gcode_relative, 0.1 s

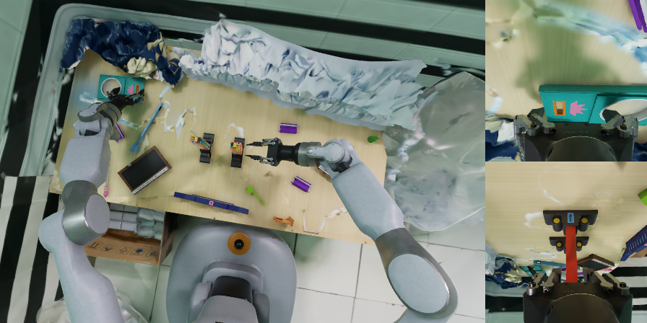R 567 18 139, -1 86 -51, -100 -1 1, 34. L 761 524 7, 70 5 -71, -6 100 0, 93. Camera 473 15 987, 6 2 -100, 15 -99 -1

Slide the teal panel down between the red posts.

T1 G91 G1 X0.0 Y0.0 Z0.0 A0.0 B0.0 C0.0 S33.8
T2 G91 G1 X-8.9 Y-1.0 Z1.7 A0.0 B0.0 C0.0 S52.0
